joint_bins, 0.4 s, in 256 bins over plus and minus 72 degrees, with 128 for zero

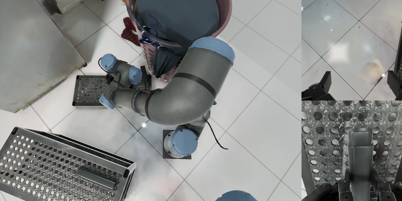R joints -119 -103 -123 -57 82 -33, 273 -586 85, -27 -1 -96, 7 -100 -1, 34. L joints -46 -53 -110 -84 71 39, 373 297 488, 48 1 -88, 0 -100 -1, 88. Camera 149 -203 999, 1 -30 -95, -100 -3 0

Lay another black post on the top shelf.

138 145 139 99 131 142 58 128 128 128 128 128 128 255
